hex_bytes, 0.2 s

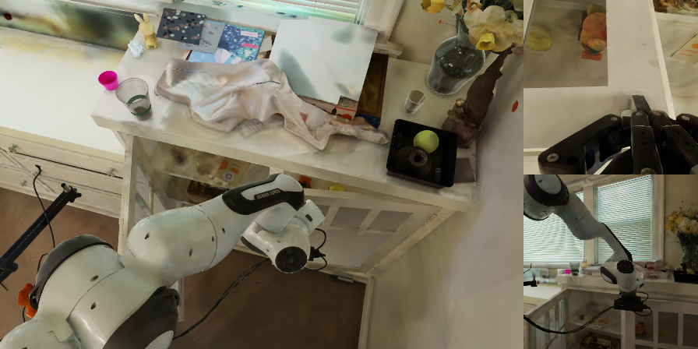R 83 1019 417, 6 72 69, -99 -1 10, 0. Camera 887, 0 89 45, 100 0 0

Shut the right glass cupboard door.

7B58048548137F381AFFB
